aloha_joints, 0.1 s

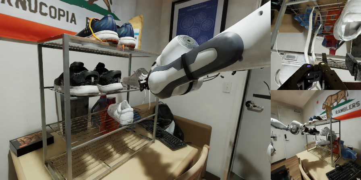R joints 115 39 -119 -143 29 171 -3, 587 -77 438, 71 -42 -56, 40 90 -16, 37. Camera 191 497 541, 62 -77 -16, -77 -63 6
[2.010, 0.685, -2.074, -2.493, 0.506, 2.988, -0.045, 0.43]

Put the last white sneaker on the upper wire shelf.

[1.902, 0.645, -1.917, -2.490, 0.521, 3.080, 0.030, 0.42]
